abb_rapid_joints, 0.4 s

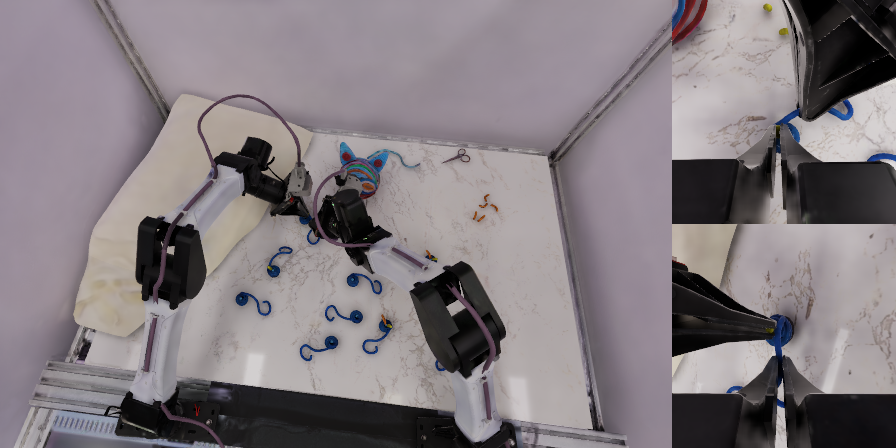R joints 32 126 81 10 -6 38, 456 43 41, 62 54 -56, 19 -80 -56, 4. L joints -13 144 123 -54 56 74, 481 68 44, -6 -84 -54, -100 7 1, 3. Camera 54 -30 864, 44 2 -90, 6 -100 1
T_ROB_R: MoveAbsJ [32.3,126.3,80.9,10.2,-5.7,37.6], vmax, fine, tool0;
T_ROB_R: g_MoveTo 4.2;
T_ROB_L: MoveAbsJ [-13.3,144.4,122.5,-54.1,56.1,73.5], vmax, fine, tool0;
T_ROB_L: g_MoveTo 3.4;

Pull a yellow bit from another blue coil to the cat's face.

T_ROB_R: MoveAbsJ [32.3,126.5,81.1,10.1,-6.0,37.6], vmax, fine, tool0;
T_ROB_R: g_MoveTo 0.0;
T_ROB_L: MoveAbsJ [-13.2,143.3,127.7,-60.0,56.3,73.5], vmax, fine, tool0;
T_ROB_L: g_MoveTo 0.0;
